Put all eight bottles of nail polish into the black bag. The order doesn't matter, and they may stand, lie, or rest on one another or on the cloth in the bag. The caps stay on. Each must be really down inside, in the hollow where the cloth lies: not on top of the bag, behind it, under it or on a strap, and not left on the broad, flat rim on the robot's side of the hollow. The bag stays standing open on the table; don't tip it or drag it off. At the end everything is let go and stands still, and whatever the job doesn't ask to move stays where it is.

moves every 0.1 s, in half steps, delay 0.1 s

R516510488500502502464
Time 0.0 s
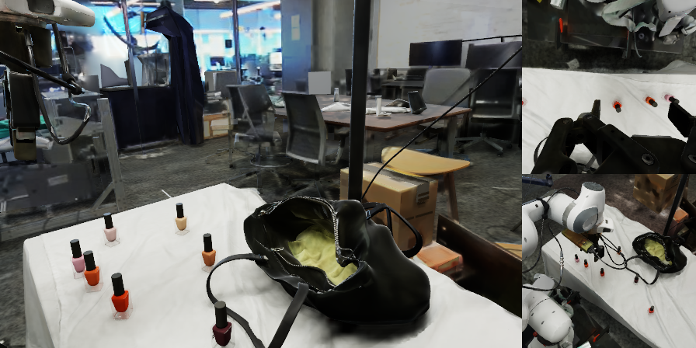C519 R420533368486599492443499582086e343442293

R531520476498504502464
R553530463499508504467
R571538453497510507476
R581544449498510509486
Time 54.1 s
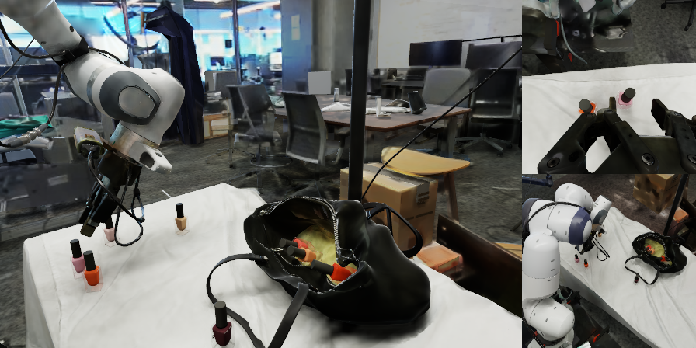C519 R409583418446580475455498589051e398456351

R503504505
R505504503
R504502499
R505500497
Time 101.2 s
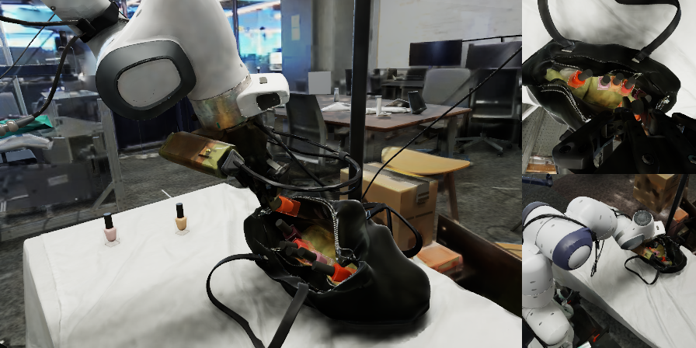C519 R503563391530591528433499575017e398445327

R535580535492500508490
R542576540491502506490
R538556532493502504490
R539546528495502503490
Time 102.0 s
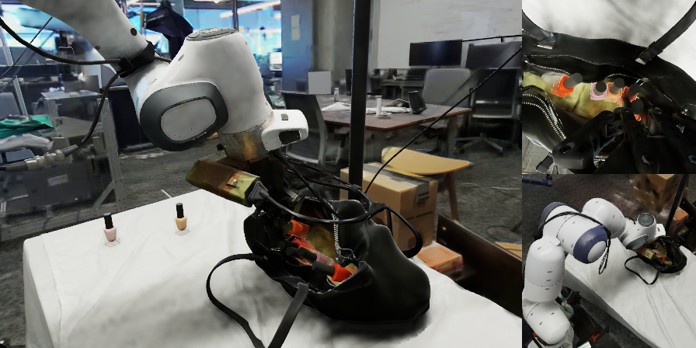C519 R509577399526593525433499574017e409454335

R524524517
R522522514
R522520514
R521520512
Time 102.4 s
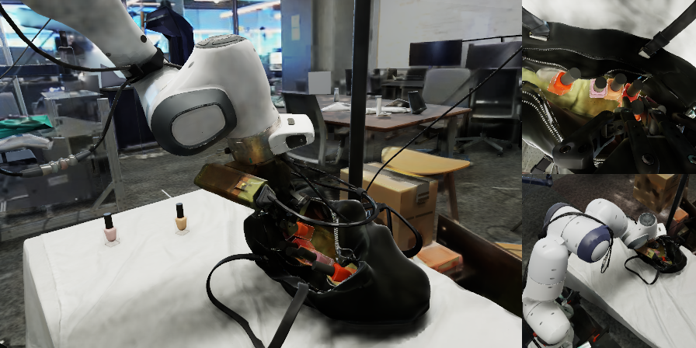C519 R512579401527593526433499574017e412456337

R519518512
R514518509495502503490
R512514506495502503490
R509512502495502503490
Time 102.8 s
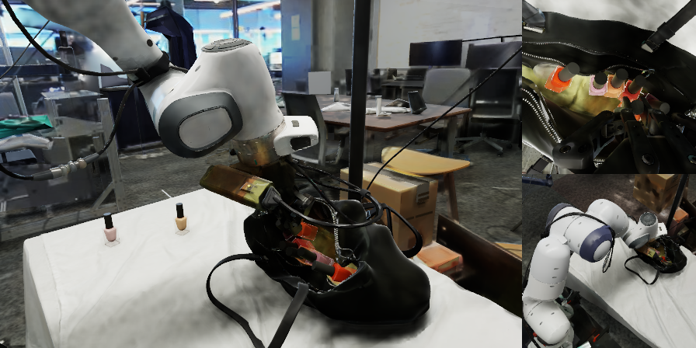C519 R513580403527593526433499574017e413458338

R506512501495502503490
R506512499495502503490
R506510499
R504508499
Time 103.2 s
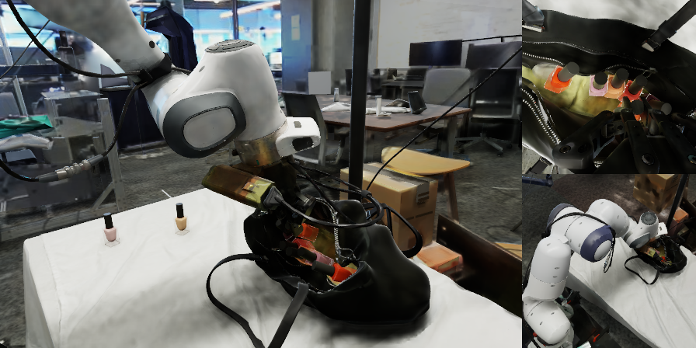C519 R514581403526593525433499575017e414458339

R502504500
hold
hold
hold
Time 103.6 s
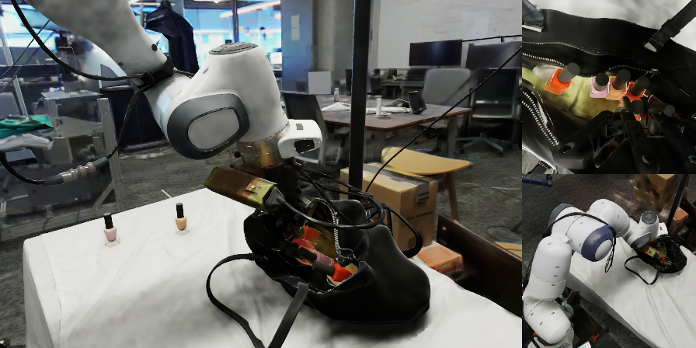C519 R515582403526594523434499575017e414459340

hold
R498498498500500500514
R498498498500500500507
R498498498500500500507
hold
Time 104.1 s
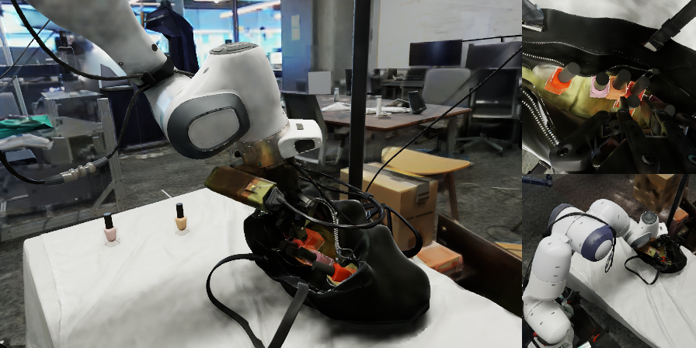C519 R515582403526594523434500575024e414459340

hold
hold
hold
hold
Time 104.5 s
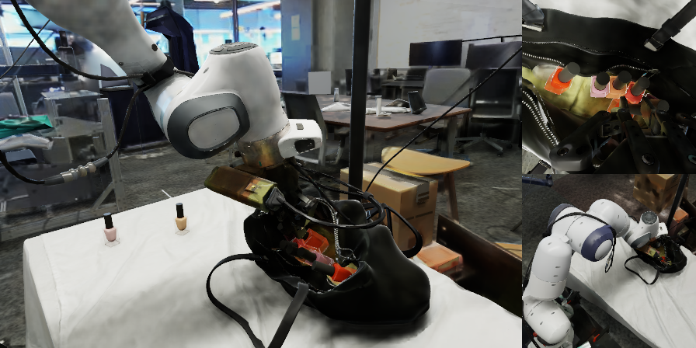C519 R515582403526594523434500575024e414459339

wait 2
R490480490
R481460482
R458446471500500500527
R438438463500500500527
R419442478498500500524
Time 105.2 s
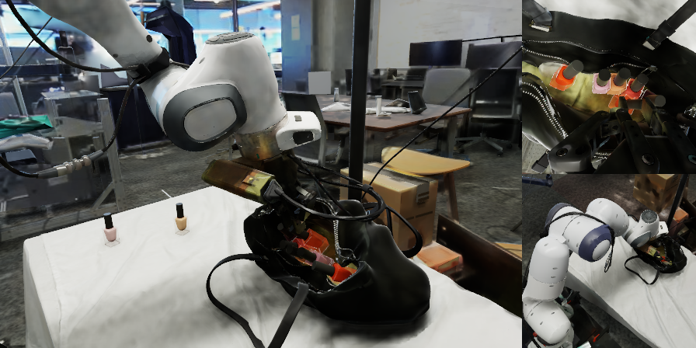C519 R513577401527593524434500575031e411456338

R406448493498500500515
R404456518498498502506
R408462536
R418466546
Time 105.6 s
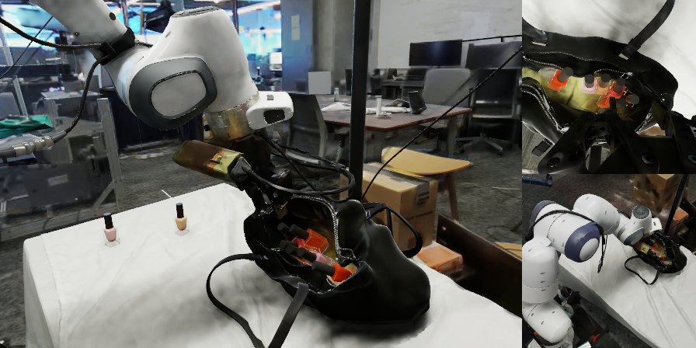C519 R502569402526594523433500575050e403449334

R425468550
R435472548499512513500
R442474544495522524500
R454476539493528532500
